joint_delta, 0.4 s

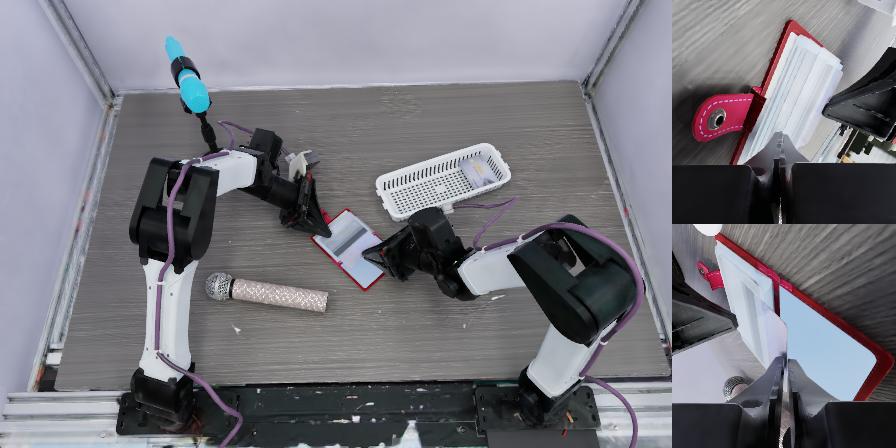R joints 34 100 32 27 -6 85, 293 -37 24, 57 52 -64, -47 -44 -77, 2. L joints -17 130 85 -33 53 -16, 349 52 22, -12 -80 -59, -6 -58 81, 0. Camera -166 14 960, 49 2 -87, -1 -100 -2

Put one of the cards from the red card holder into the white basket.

R496490482513494498498 L498500499496482499500
